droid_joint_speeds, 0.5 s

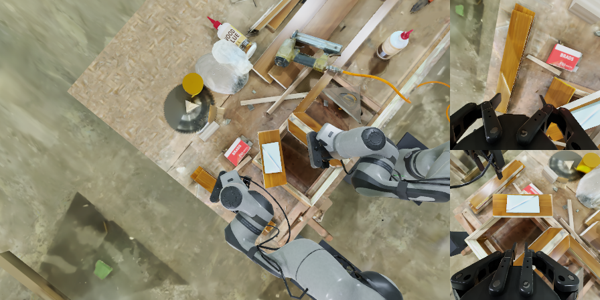R joints -3 -21 38 -152 32 147 -38, 383 -46 214, 19 20 -96, 72 -69 0, 22. L joints -28 7 22 -133 -11 132 -16, 478 243 136, -12 -9 -99, 30 -95 5, 88. Camera 583 227 1494, 5 -5 -100, -77 -64 0

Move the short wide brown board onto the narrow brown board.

[-0.21, 0.51, 0.24, 0.28, -0.50, 0.22, 0.41, 0.75, -0.01, 0.45, -0.13, 0.78, -0.57, -0.66, -0.77, 0.00]
